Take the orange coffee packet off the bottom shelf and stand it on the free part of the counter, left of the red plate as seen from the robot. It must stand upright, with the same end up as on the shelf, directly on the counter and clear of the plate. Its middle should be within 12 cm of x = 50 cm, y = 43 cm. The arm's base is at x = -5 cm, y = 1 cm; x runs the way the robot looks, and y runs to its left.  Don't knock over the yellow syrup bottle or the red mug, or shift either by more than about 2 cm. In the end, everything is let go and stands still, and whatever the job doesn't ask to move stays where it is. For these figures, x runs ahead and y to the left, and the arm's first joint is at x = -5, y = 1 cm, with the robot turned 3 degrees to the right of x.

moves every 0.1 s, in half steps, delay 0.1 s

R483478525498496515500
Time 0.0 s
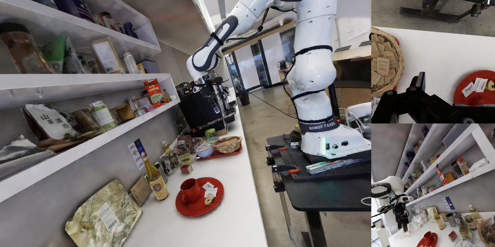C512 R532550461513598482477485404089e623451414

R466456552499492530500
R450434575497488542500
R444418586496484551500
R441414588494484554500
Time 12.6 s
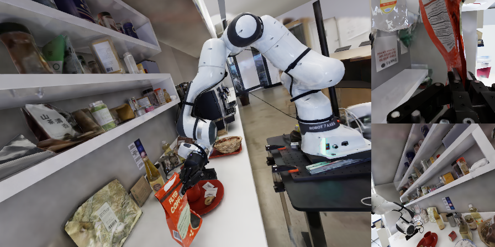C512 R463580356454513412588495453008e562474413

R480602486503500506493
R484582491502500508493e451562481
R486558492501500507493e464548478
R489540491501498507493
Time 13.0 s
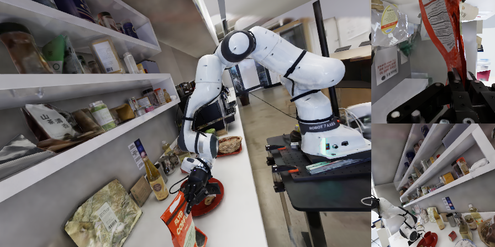C512 R461595354454515412588495453008e554484413

R494528490500498509493
R496522491500498509493
R497516494500498509493
R498510495500498509493e492514482
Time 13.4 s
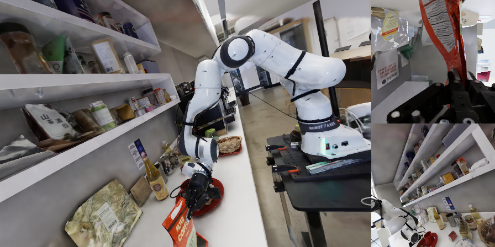C512 R460600354455515412588495453008e551487411

R498508495501500507493e492510482
R501508494501500507493
R501508494501498507493
R503508495501498507493
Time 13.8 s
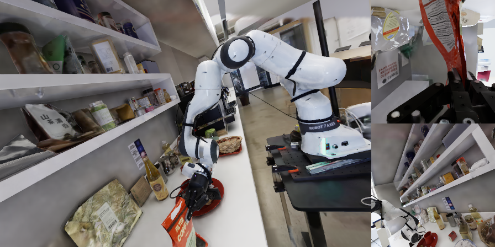C512 R460600354454514412588495453007e551488410

R502508497502498505493
R500506496
R499506497
R501506498
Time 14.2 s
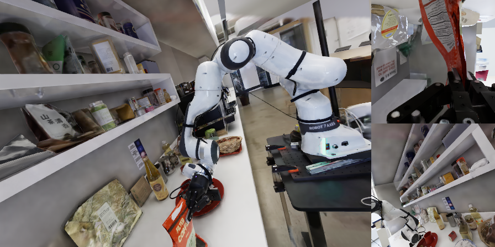C512 R460600353455513412589497454007e550489409

R500506500
R502506501
R501506503
R501506503
R501506503
R501506503
R501504503
R501504503
R501504503500502500540
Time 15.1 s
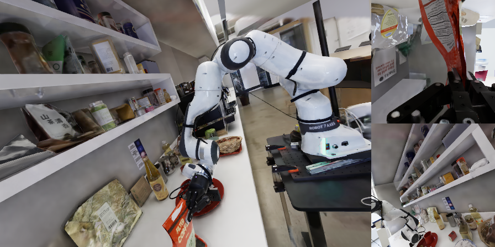C512 R460600353455513412589498454007e550489409

R501504503500502500540
R501504503500500500540
R500494500498500499540
R497484498498500499540e504492484
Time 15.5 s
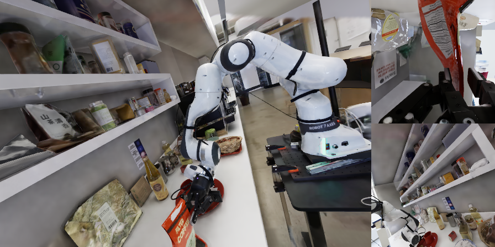C512 R461603353454514412589498454034e550490409

R497480498497500501540e506490481
R511466520498500499540
R526454543497500498531
R530456545498500496521
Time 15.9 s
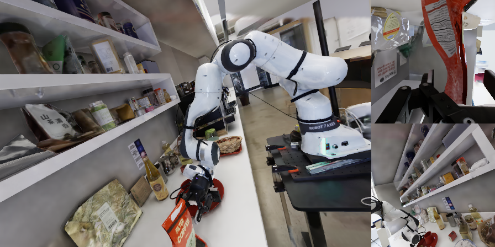C512 R460602354454514412589500454072e550489407

R540454555498500496512
R548454553496498495500
R552456550496496495500e533456512
R545464537496496495500e528464504
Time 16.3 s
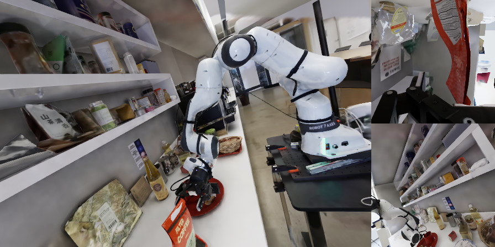C512 R461597362452513413588501452089e552486409

R545468530497496494500
R541472521498494495500
R541474517498494495500
R538476517498494495500
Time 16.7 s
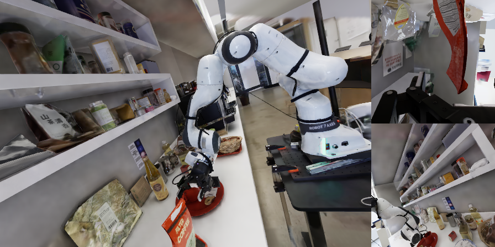C512 R464594368452513413587501452089e555483410

R537478516497494494500
R536478514497494494500
R533478514497494494500e518480496
R533478514497496494500e518480496
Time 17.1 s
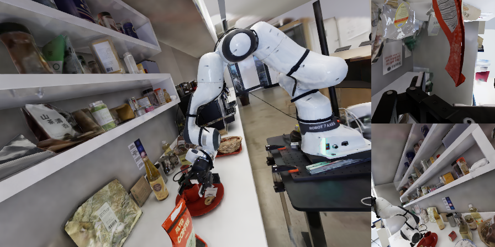C512 R466592370452513413588501452089e556481410

R533482512497496494500
R530484503497496494500
R528486500497494494500
R526488499498494495500
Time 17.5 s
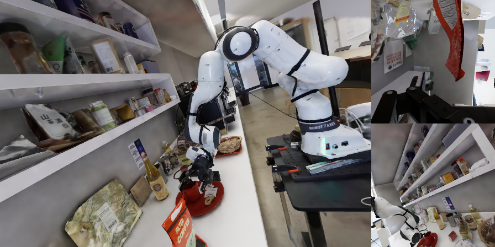C512 R467591372452513413588501452089e557480410

R524490498498494495500
R524490498498496495500
R520490497498496495500
R514492499
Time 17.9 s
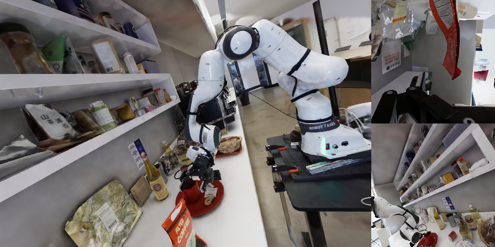C512 R468590372454513412588499453089e557479410

R507496499
hold
hold
hold
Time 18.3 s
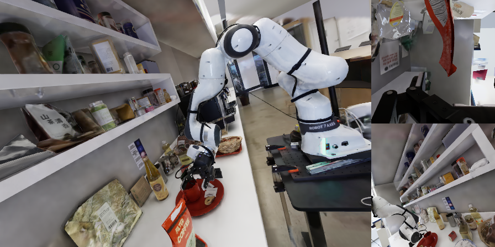C512 R470589372455513412589498454089e559478410

hold
hold
hold
hold
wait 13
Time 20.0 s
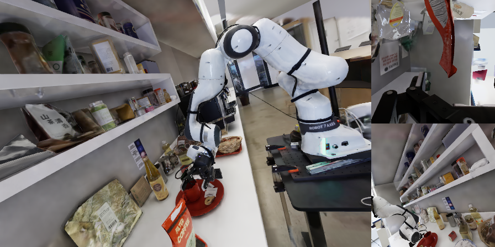C512 R470590372455514412589498454089e558478410

done
